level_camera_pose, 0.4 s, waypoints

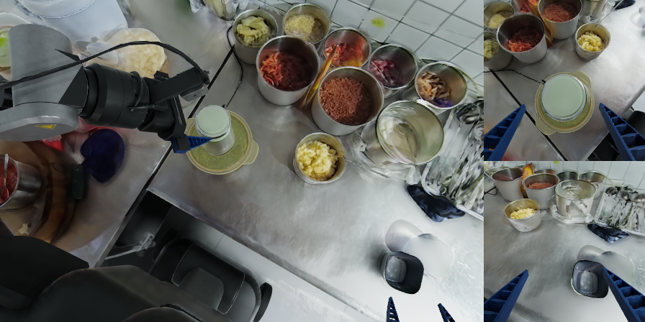R 377 623 -180, 11 57 81, 99 -2 -12, 101. L -92 522 217, 58 79 20, 31 1 -95, 101. Camera 839, 0 97 23, 100 0 0
R594656205511557581599498488101 L477631304558579520531501405101

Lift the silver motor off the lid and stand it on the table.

L483646306558579520531501405101
